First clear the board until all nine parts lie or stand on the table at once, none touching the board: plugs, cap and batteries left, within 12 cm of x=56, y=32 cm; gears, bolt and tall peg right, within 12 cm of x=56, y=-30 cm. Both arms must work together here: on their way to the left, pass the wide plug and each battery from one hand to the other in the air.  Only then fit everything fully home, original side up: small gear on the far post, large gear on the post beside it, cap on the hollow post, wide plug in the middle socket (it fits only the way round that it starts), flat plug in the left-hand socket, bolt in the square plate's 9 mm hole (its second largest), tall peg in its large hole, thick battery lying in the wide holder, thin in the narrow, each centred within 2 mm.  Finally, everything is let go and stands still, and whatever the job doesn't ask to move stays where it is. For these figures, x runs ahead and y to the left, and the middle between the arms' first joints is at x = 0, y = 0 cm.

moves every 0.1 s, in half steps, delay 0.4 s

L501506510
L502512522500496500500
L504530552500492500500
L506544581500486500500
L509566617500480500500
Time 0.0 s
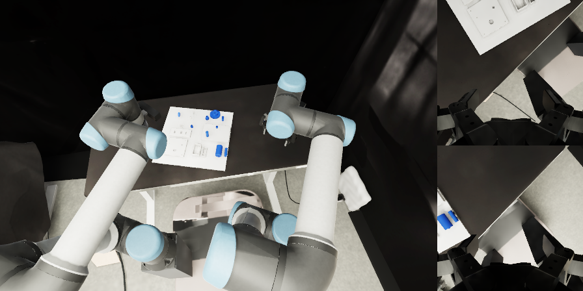C557 R556692382501600499580499440085 L432690373501600501579500439085

L511580645500476500500
L513592666498474500500
L512600677498472500500
L514604684498470500500
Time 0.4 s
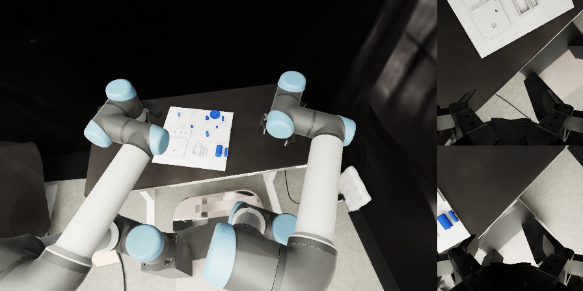C557 R556692382501600500580499440085 L432694380501600501581500441085

L514608686500470502500
L514608688500470502500
L514610688500470502500
L514610688500470500500
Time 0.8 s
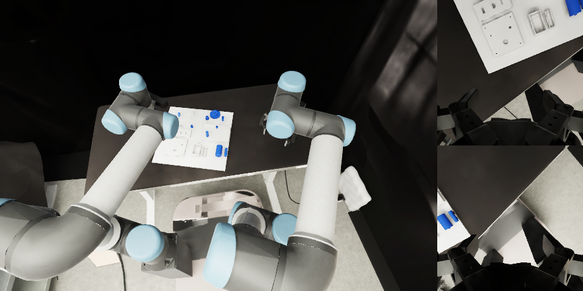C557 R556692382501600500580499440085 L434704400501600500587499451085

L514610688498470500500
L512610687498468500500
L512610687498468500500
L512608685498468500500
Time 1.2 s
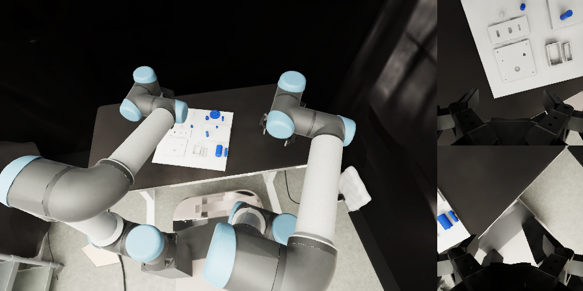C557 R556692382501600500580499440085 L436715420500600501592500460085

L514608686500470500500
L511600667500472500500
L510590651500476500500
L507572617498480502500
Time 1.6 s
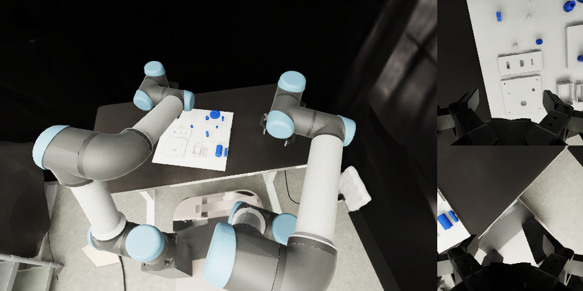C557 R556692382501600500580499440085 L438728442500600500596500472085

L503556589498486502500
L501542560498490502500
L499530542498492500500
L498522526
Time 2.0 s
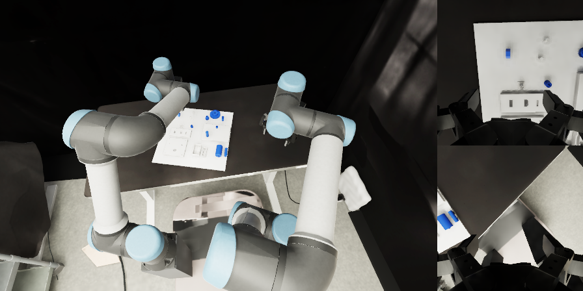C557 R556692382501600500580499440085 L440739463501600501599500484085

L497514514
L498510506
L498508502
L496508500
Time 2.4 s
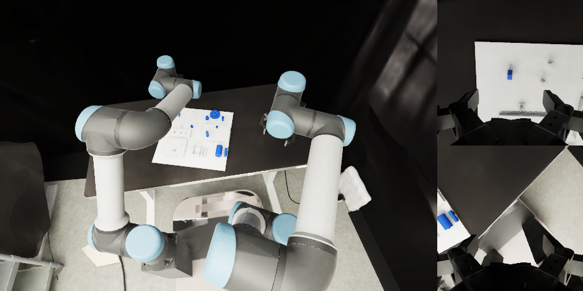C557 R556692382501600500580499440085 L441744473500600500599500489085

L496506498
L496506498
L498504498
hold
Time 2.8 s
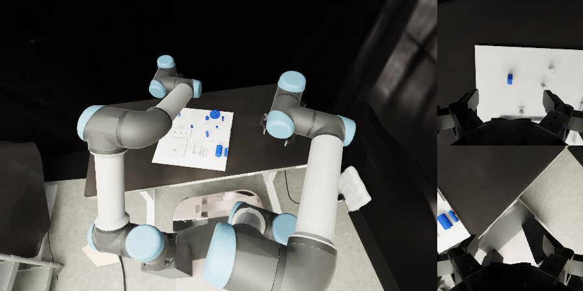C557 R556692382501600500580499440085 L441745474500600500599500490085

hold
hold
hold
L500508500500502500485
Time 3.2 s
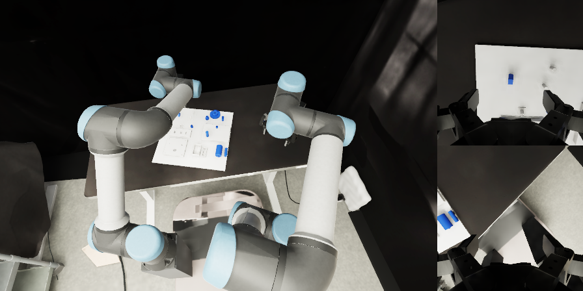C557 R556692382501600500580499440085 L440746474500600500599500490085

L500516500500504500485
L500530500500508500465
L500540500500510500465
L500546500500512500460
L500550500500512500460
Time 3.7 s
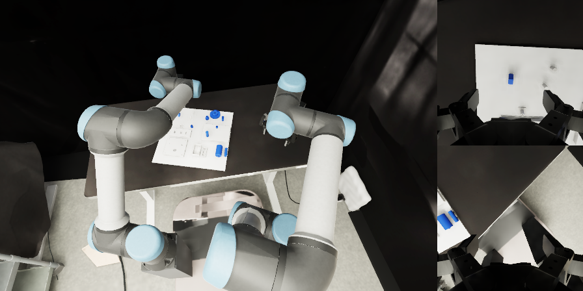C557 R556692382501600500580499440085 L440746474500600500599500490085

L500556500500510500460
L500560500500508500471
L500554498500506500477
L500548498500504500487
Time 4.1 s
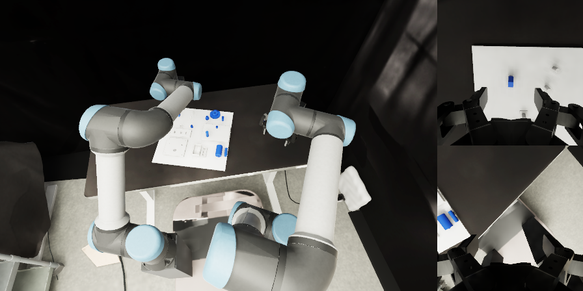C557 R556692382501600500580499440085 L440751474500600500599500486050

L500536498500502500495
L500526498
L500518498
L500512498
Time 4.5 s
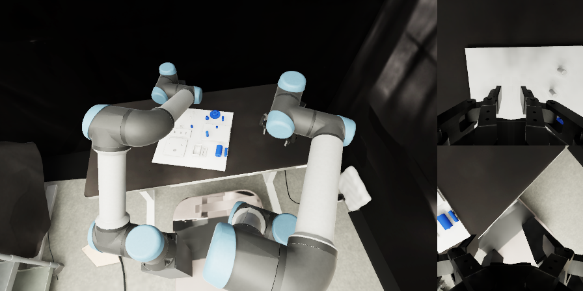C557 R556692382501600500580499440085 L440757474500600500598500483022

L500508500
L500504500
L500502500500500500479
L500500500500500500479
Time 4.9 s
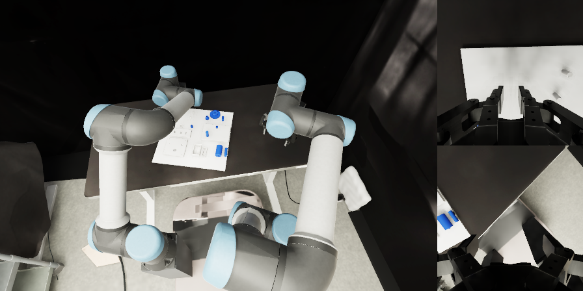C557 R556692382501600500580499440085 L440760474500600500598500482021

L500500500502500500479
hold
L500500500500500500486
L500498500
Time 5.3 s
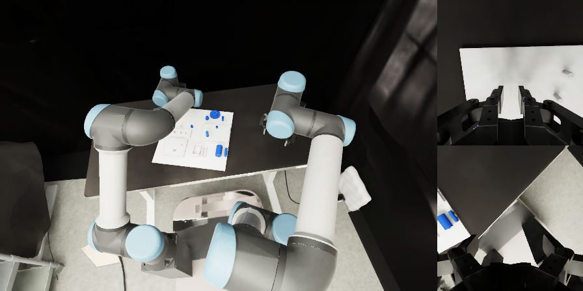C557 R556692382501600500580499440085 L440760474500600500598500482021

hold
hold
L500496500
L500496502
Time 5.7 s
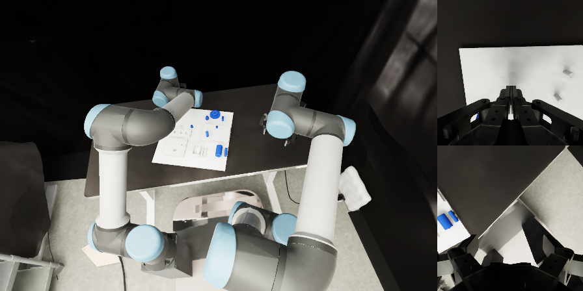C557 R556692382501600500580499440085 L440761474500600500598500482001

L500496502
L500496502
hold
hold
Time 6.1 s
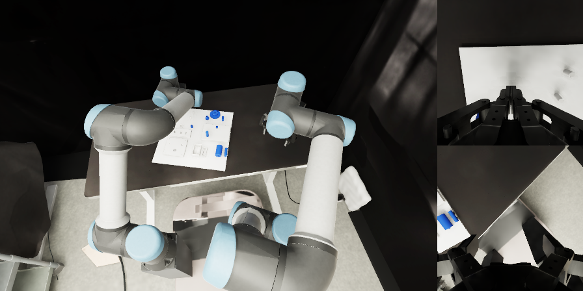C557 R556692382501600500580499440085 L440760474500600499598500482001

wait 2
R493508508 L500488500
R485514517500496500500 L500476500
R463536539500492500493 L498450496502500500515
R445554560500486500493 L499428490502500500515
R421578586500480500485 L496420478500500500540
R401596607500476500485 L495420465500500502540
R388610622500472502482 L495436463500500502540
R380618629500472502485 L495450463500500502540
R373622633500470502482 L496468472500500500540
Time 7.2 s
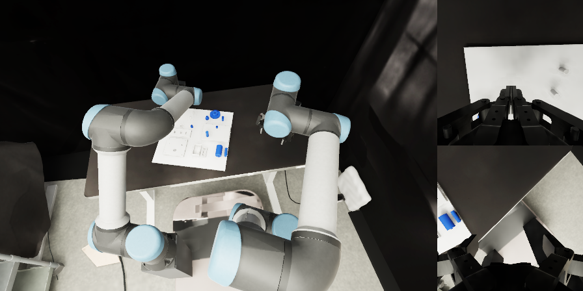C557 R551697387501600500582499443080 L440754473500600500598500482007

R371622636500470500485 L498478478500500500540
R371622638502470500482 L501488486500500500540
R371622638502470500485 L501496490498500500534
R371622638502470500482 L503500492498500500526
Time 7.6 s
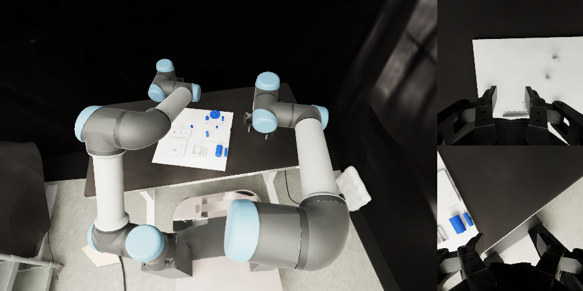C557 R538710402501600499588499453065 L439746469500600500598500482044

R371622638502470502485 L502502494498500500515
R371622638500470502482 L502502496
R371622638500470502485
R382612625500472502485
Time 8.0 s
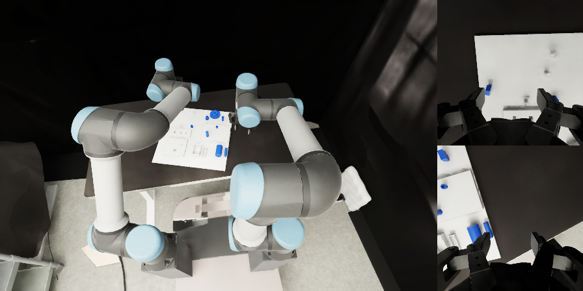C557 R523725418501600500594499465050 L439745468500600500598500482081

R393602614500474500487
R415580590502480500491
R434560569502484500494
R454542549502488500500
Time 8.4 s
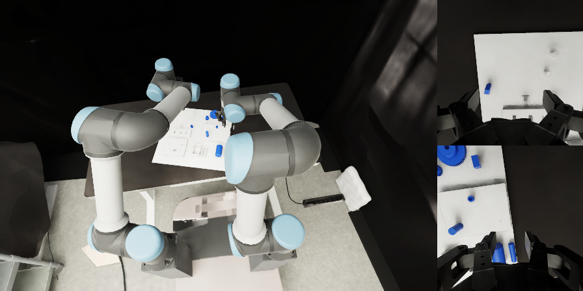C557 R508739435500600499597500476035 L439745468500600500598500483085

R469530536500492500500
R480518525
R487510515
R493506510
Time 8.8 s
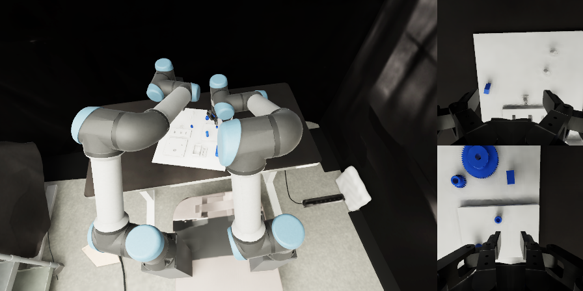C557 R498749445500600500599500484026 L439745467500600500598500483085

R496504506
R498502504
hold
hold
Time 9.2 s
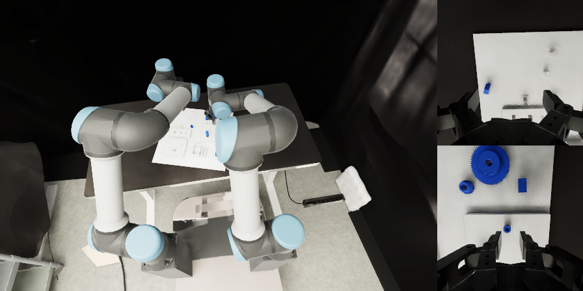C557 R496751447500600500599500486026 L439745467500600500598500483085

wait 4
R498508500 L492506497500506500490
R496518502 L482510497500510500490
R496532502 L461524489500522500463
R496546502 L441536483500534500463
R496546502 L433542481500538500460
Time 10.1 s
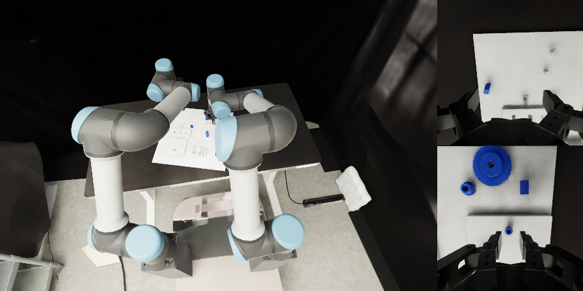C557 R496751448500600500599500487026 L439745468500600500598500482085

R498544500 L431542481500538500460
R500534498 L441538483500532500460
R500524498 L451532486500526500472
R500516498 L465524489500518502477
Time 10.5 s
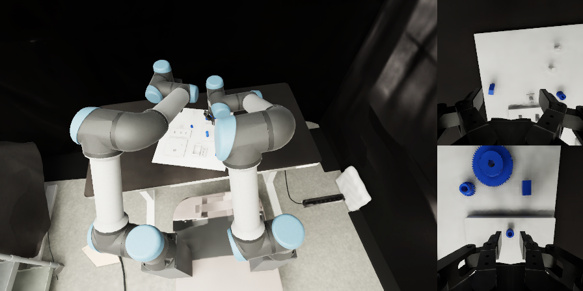C557 R495755448500600500599500487026 L435747466500600500596500472068

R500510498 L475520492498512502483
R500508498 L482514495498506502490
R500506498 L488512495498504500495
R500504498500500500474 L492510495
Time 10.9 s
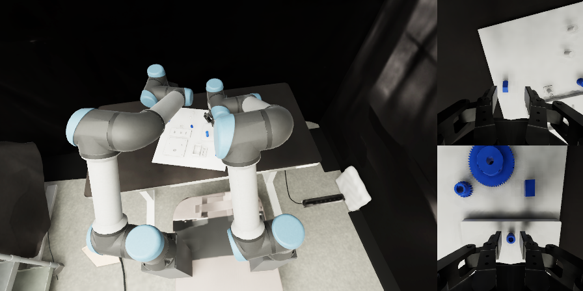C557 R495758448500600500599500487026 L429751465500600501592500460032

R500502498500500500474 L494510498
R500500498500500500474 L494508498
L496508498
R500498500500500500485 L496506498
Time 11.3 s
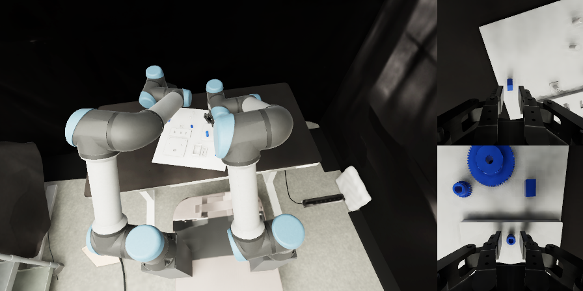C557 R495759448500600500599500487026 L427752464500600500590500457021

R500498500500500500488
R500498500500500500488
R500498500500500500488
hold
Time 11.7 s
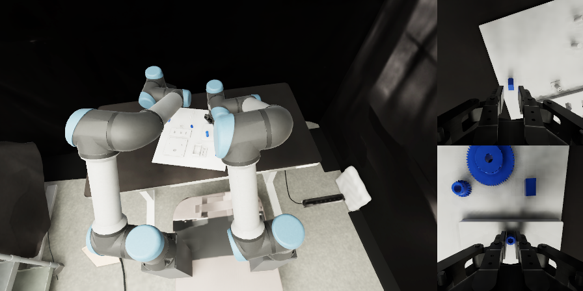C557 R495759448500600500599500487012 L426752464500600500590500457021

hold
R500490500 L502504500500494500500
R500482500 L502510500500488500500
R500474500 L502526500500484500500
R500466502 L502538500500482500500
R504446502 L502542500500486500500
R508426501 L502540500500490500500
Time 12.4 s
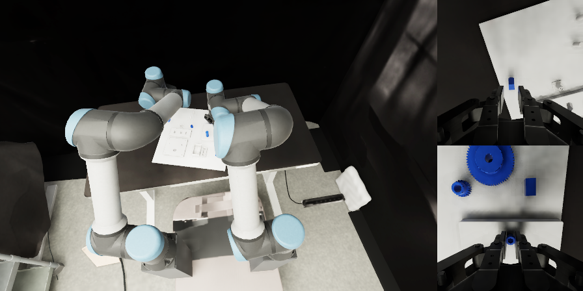C557 R495759448500600500599500487012 L426753464500600500591500458021

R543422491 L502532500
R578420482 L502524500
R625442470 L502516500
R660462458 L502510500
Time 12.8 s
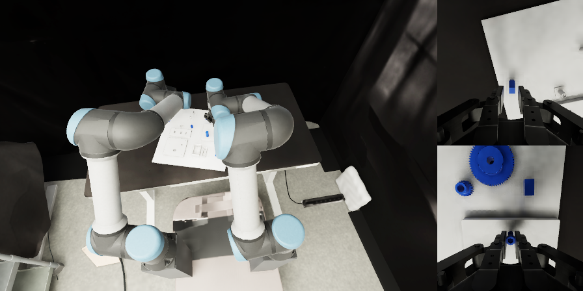C557 R495755448500600499599500487012 L426757464500600500593500464021

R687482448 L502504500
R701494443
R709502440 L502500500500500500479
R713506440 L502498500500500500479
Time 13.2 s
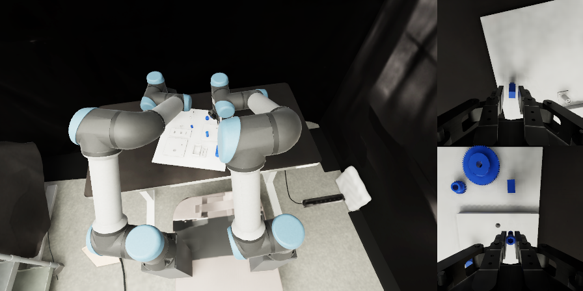C557 R506747445500600499599500487012 L426760464500600500594500465021

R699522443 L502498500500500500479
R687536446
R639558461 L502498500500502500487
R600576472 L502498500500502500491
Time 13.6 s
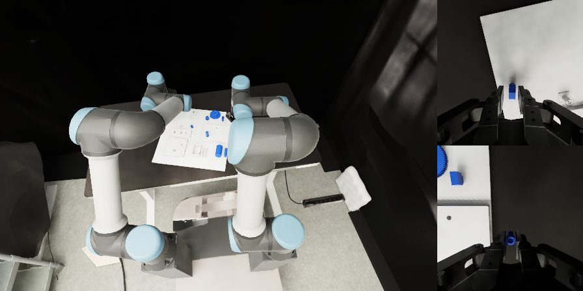C557 R530747438500600499599500487012 L426760464500600500594500466021

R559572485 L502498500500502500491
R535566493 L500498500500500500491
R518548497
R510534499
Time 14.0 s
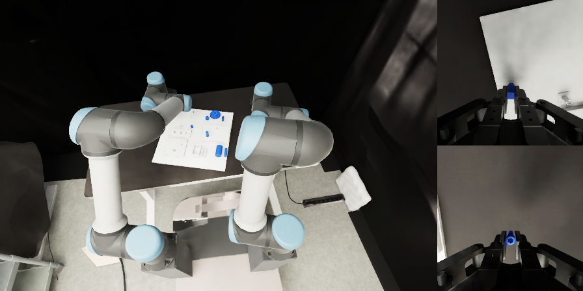C557 R550752432500600499599500487012 L426760464500600500594500465009

R506522500
R504514500
R504508500500500500514
R504504500500500500513
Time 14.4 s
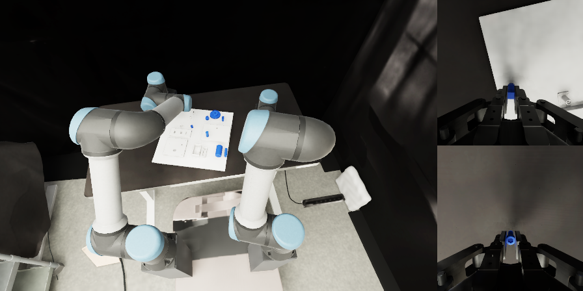C557 R554759431500600500599500487012 L426760464500600500594500465009

R504502500500500500513
R502502500500500500513
R502500500500500500510
hold
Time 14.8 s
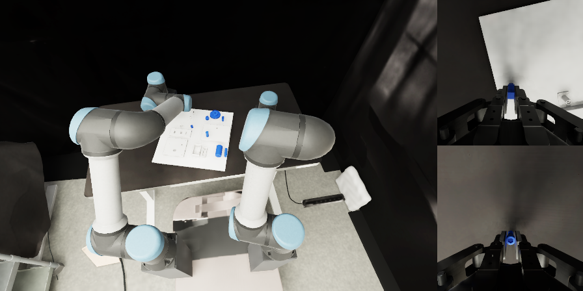C557 R554761431500600500599500487012 L427760464500600500594500465009

hold
hold
R500488500 L500484502
R498476500 L500472502
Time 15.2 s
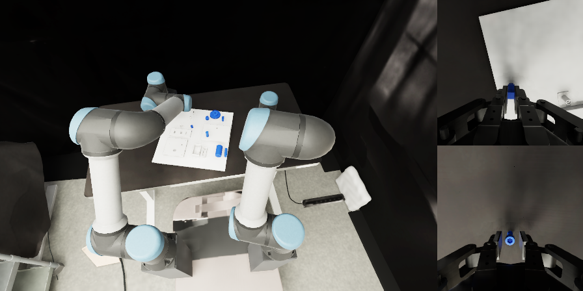C557 R555761431500600499599500487025 L426760464500600499594500465009

R494450506 L487454483502496500491
R487424511 L473440464502492500491
R457418533 L444446421500482500491
R428416553 L417458383500472500491
R392434578502500500506 L401480360500466500491
R364450596502500500506 L393498347500464500491
R345464608502500500509 L412528373500470500491
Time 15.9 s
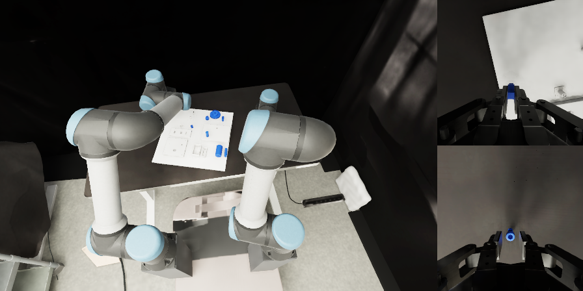C557 R554756432500600499599500487025 L425755461500600500594500467009

R333476615502500500509 L431552402500478500491
R326482617500500500509 L457560438500486500491
R324484619500500500507 L473560464500492500491
R322486619500500500508 L485548481
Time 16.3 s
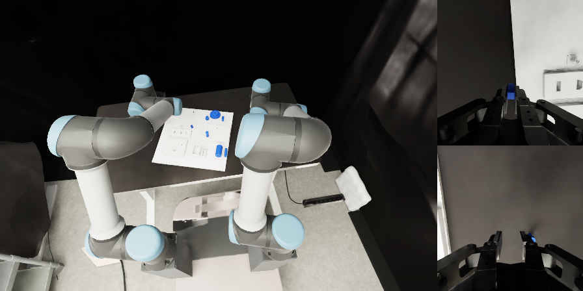C557 R541748441500600500599500487029 L413752445500600500598500480009

R322488619500500500507 L491538489
R329498615500500500507 L494528494
R335508610500500500506 L496520494
R367528588500500500505 L496514496498498500514
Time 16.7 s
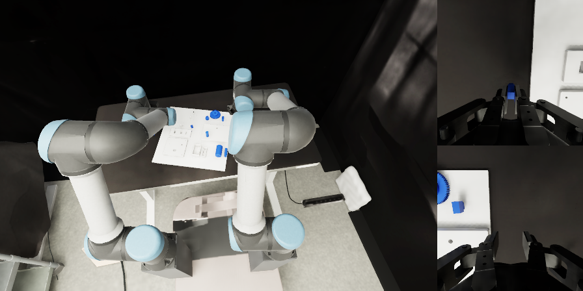C557 R521746455500600500599500487036 L409758438500600500599500486009

R395544566 L496510496498498500513
R430548543 L496508496498500500513
R458546525 L496508496500500500513
R477536512 L496506498500500500511
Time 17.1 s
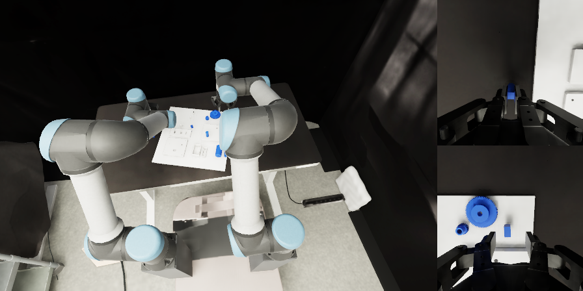C557 R503746468500600500599500487041 L408761438500600500599500486009

R487524507 L498506498
R492514503
R494508504
R494502502
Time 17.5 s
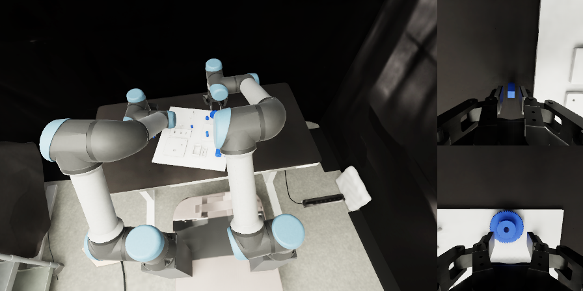C557 R494752474500600500599500487044 L408761438500600500599500486023

R494500502
R496498502
R496498502
hold
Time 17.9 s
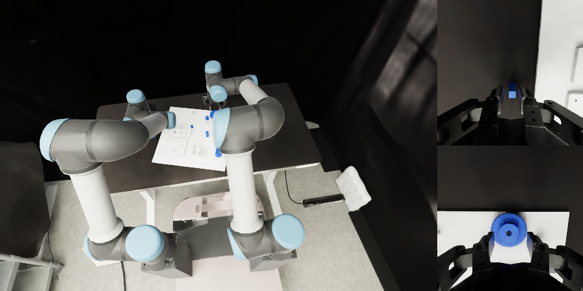C557 R493754474500600499599500487044 L408762437500600500599500487022

hold
hold
hold
hold
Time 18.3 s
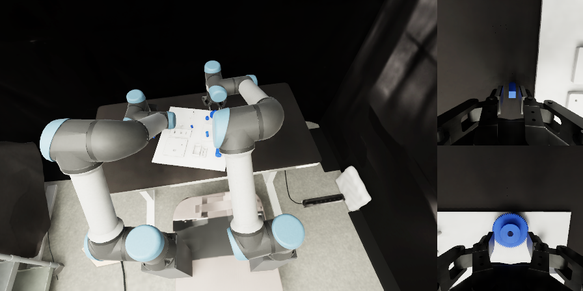C557 R492754475500600500599500487044 L408762437500600500599500487022

R502514498 L500486500
R502526498 L500474500
R500536496 L508446503
R500542496 L517420507
R500538494 L557412518
R500532496 L594414529
R500522496 L635430543
R502516496 L667446551
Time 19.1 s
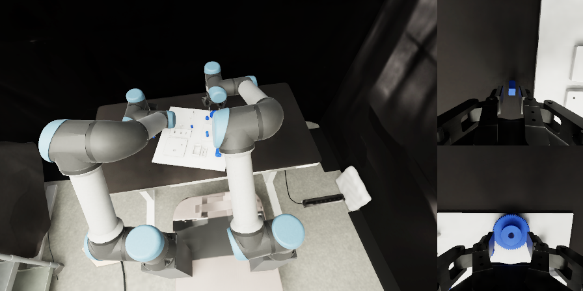C557 R492757475500600500599500487044 L408759437500600499599500486022

R502510496 L688458557
R502508496 L702466560
R502506496500500500460 L702480558
R500504496500500500460 L700492558
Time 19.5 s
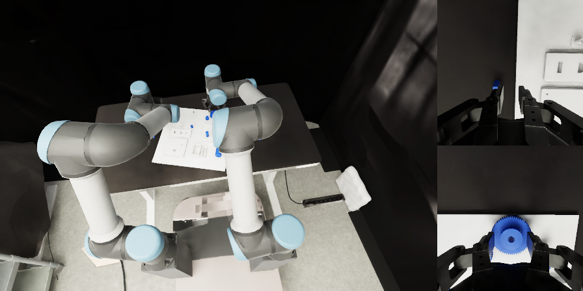C557 R492760475500600500599500487044 L420750440500600499599500486022

R500504496500500500460 L667516547
R500500498 L635536539
R500500498500500500466 L592544525
R500498498500500500469 L557546516
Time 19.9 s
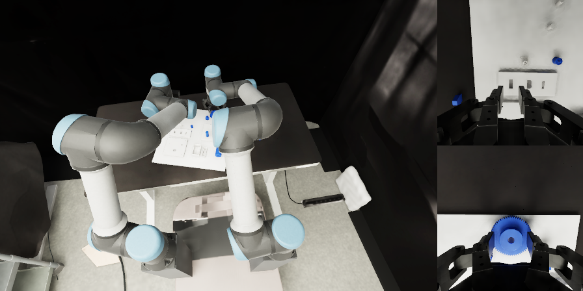C557 R492760474500600500599500487044 L440746447500600500599500486022

R500498498500500500469 L531536510
R500498498500500500469 L517528507
L510518505
L506510502
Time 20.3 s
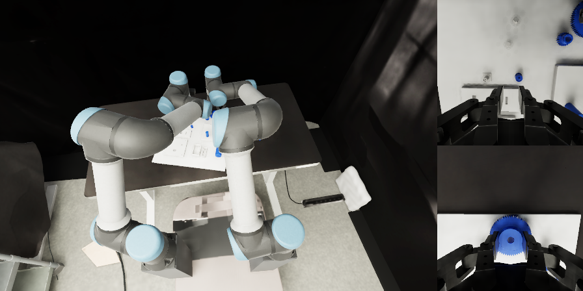C557 R492761474500600500599500487031 L458750451500600500599500486022

L504506502
L504504500
L502504500
hold
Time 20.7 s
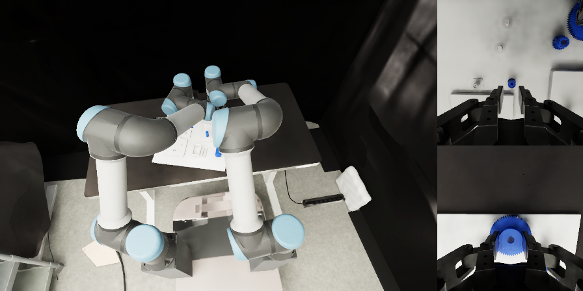C557 R492761474500600501599500487031 L460753452500600500599500486022

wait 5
R500486498 L500510500
R500472498 L500518500
R506440498 L500534500
R510408499 L500546500
R543394489 L500546500
R576392482 L500542500
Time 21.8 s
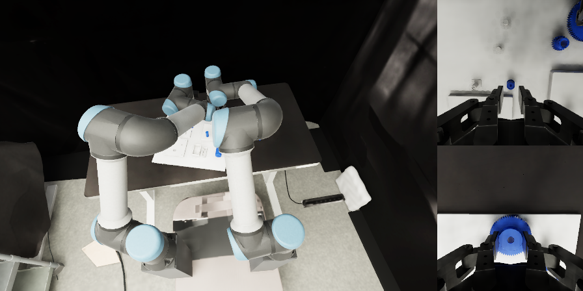C557 R492761474500600500599500487031 L460754452500600500599500486022

R623414467 L500530500
R658438456 L500522500
R685460446 L500514500
R699474441 L500508500
